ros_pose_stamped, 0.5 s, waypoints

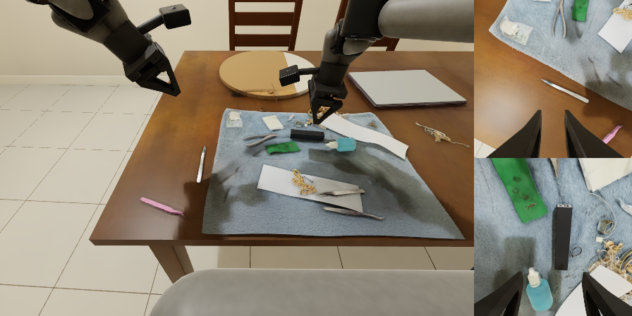R 547 -136 99, 1 5 -100, 99 -11 1, 52. L 483 188 203, 21 -48 -85, -91 -41 0, 20. Base. Camera 62 58 440, 69 0 -72, 1 -100 0
right_pose: {position: {x: 0.5468, y: -0.1359, z: 0.0987}, orientation: {x: -0.746, y: -0.666, z: -0.023, w: 0.015}}
right_gripper: {position: 0.0519}
left_pose: {position: {x: 0.4830, y: 0.1878, z: 0.2029}, orientation: {x: 0.809, y: -0.523, z: 0.226, w: 0.148}}
left_gripper: {position: 0.0203}
base: {forward: 0.0000, left: 0.0000, turn_left: 0.000}

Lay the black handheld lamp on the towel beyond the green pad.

right_pose: {position: {x: 0.5315, y: -0.1542, z: 0.1496}, orientation: {x: -0.745, y: -0.662, z: -0.067, w: 0.041}}
right_gripper: {position: 0.0698}
left_pose: {position: {x: 0.4832, y: 0.1878, z: 0.2032}, orientation: {x: 0.809, y: -0.522, z: 0.227, w: 0.148}}
left_gripper: {position: 0.0209}
base: {forward: 0.0000, left: 0.0000, turn_left: -0.003}
